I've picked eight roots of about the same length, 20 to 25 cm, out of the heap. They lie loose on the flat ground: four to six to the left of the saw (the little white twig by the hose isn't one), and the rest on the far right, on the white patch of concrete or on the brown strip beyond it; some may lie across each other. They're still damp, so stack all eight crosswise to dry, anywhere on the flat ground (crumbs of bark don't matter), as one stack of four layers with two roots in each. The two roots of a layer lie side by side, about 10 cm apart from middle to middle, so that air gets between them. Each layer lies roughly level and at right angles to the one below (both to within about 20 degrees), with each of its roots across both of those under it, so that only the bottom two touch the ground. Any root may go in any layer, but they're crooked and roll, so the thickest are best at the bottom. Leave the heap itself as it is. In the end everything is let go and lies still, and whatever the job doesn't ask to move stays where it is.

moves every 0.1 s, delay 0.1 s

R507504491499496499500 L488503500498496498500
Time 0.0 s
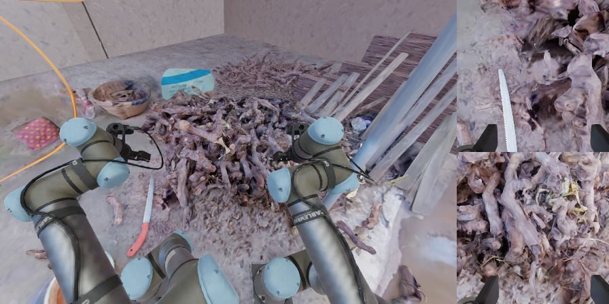C545 R567640374501589546600499500087 L406639374501587549600499500088

R514507482498492499500 L475505500496491497500
R526514466495486497500 L453509500492484494500
R533518458494482496500 L441512500490480493500
R542522447493479493500 L427515499489475491500
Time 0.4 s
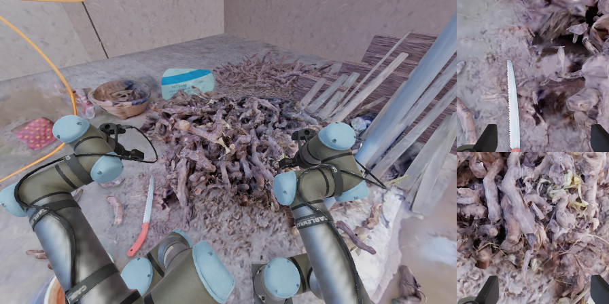C545 R574644364497591541599496515087 L393642374499591541598494516088

R545523443492479492500 L423516499489473491500
R548522440489477490500 L419516498489472491500
R548521441486476489500 L419516499489473492500
R546514447479470491500 L419516498490473493500
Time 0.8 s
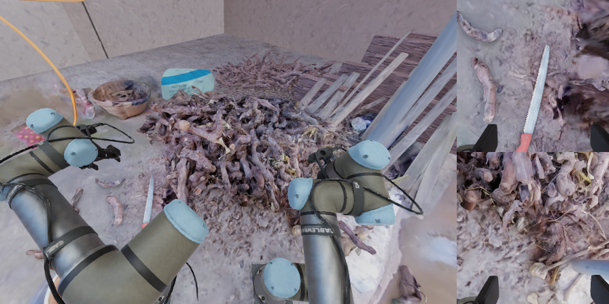C545 R593653340498597525587489548087 L360649374498597526584488554088

R544508454474466493500 L419516498490473494500
R550501464472462499500 L420516498491473494500
R557498468475461504500 L419516498491473494500
R567498473486468508500 L420517498492474495500
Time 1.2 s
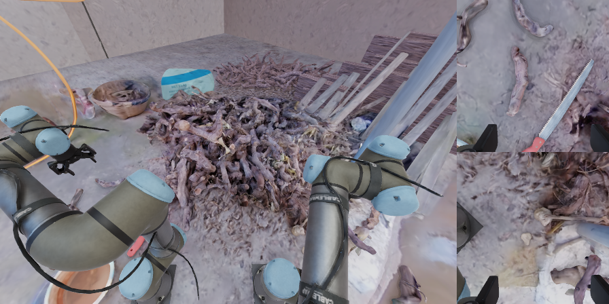C545 R612654326495600492555510583087 L331655373498599513560490580088

R571500475495475508500 L419517497491474496500
R576504478504483506500 L426516498492476497500
R576505482507486505500 L431514498492477498500
R577507486510489503500 L449511498494483498500
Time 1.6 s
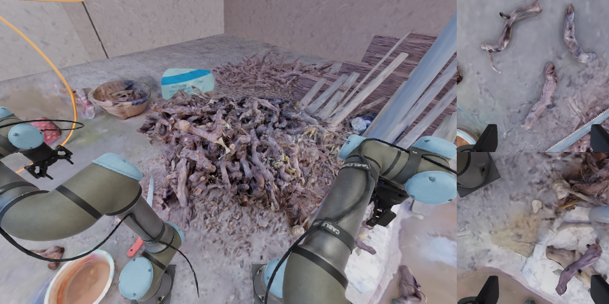C545 R636655319490599492535512593087 L307660373499600504536497593088

R577508490510491503500 L461508498496487499500
R578511498509493500500 L481504499498494499500
R578513504507495499500 L491502500
R575515516504497496500
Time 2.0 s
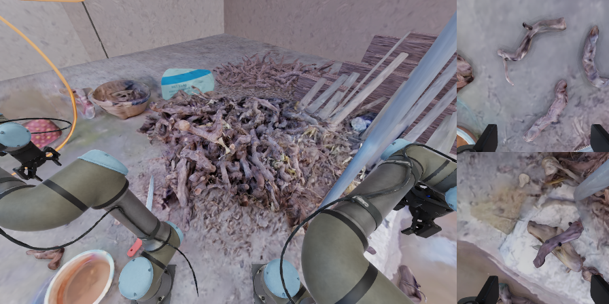C545 R664659317489599502526501597087 L297662372500600500525500597088

R573516524502498495500
R564516531499499493500
R556515531498500493500
R539512528497501494500
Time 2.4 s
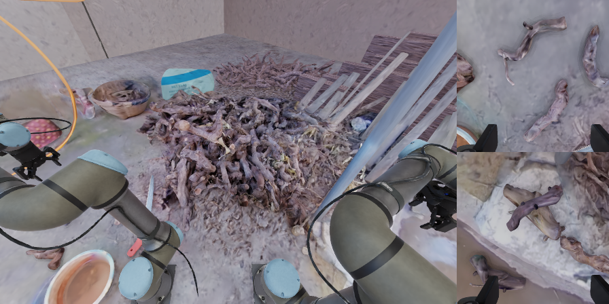C545 R690665328497600502524499597087 L297662372501600500525500597088

R529509522498501496500
R514504512
R506501505
hold
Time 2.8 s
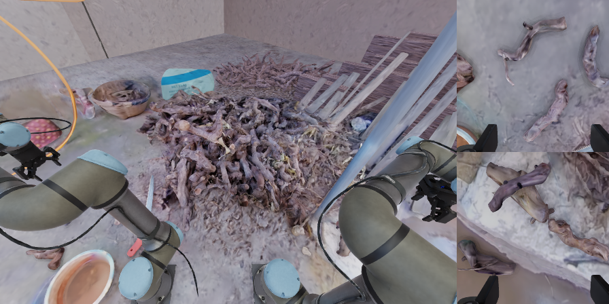C545 R695667332499600500525500597087 L297662372501600500525500597088

hold
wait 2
L506510500501502500483
L511520501501505500483
L522538501501509499484
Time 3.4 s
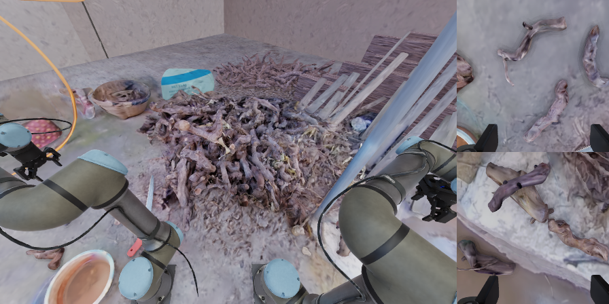C545 R695667332499600500525500597087 L300667373501600500529500596071

L527547502501512498500
L535558502502515498500
L537562503503516498500
L541564503503518498500
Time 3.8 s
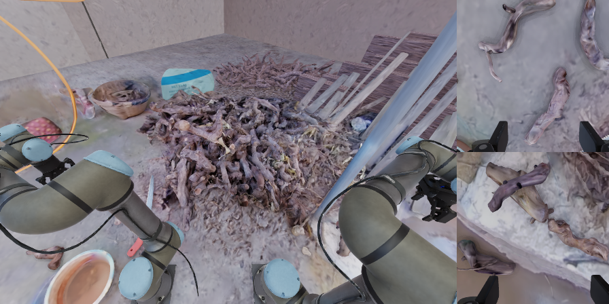C545 R695667332500600500525500597087 L310685373503600502544497590071

L541564503503518497500
L542564503503518498500
L540565503503518498500
L534561502503515499500
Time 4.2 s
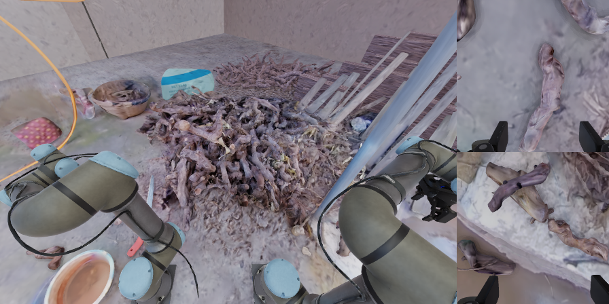C545 R695667332500600500525500597087 L325709374507600504562492578071

L528557502503512499500
L517545502502506499500
L510535502501503499500
L503518501
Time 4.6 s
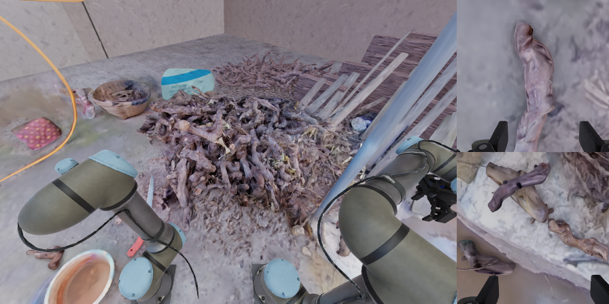C545 R695667332500600500525500597087 L332726375508599506570490571071

L503508500
hold
hold
L502509499
L504518499
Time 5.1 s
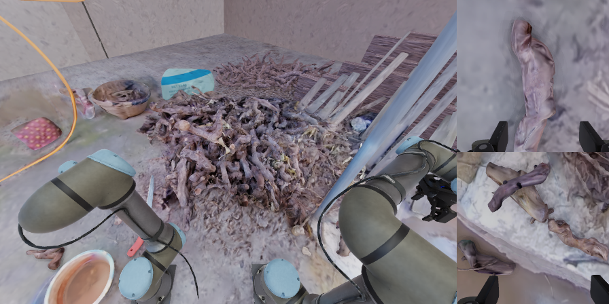C545 R695667332500600500525500597087 L333730375509599506570489570071

L505530500
L505534500
L504535501
L504532501
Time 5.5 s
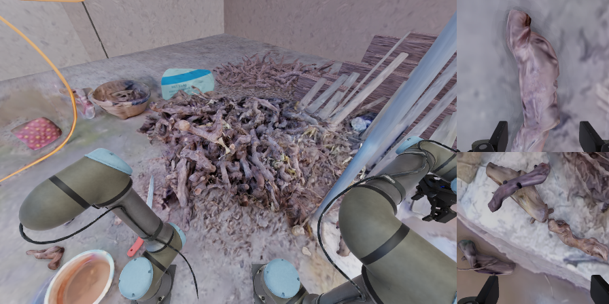C545 R695667332500600500525500597087 L334742375509599506570489570071

L503525502
L503519501
L501509500
L501504500
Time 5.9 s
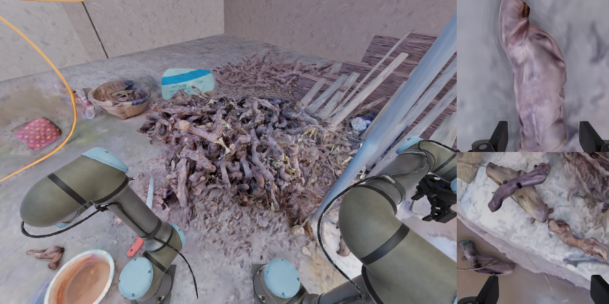C545 R695667332500600500525500597087 L335748376509599506570489570071

hold
hold
L500500500499500500460
L500500500499500500460
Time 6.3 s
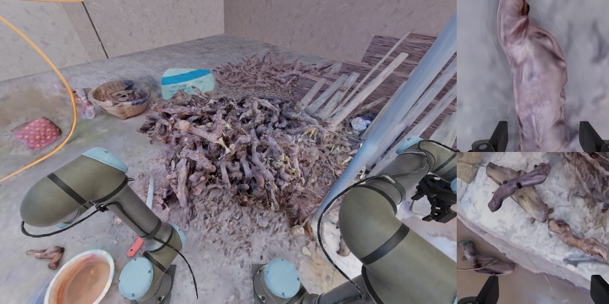C545 R695667332500600500525500597087 L335748376509599506570490570062

L500499500499500500460
L500499500500500500460
L500499500500500500460
L500498500500500500460
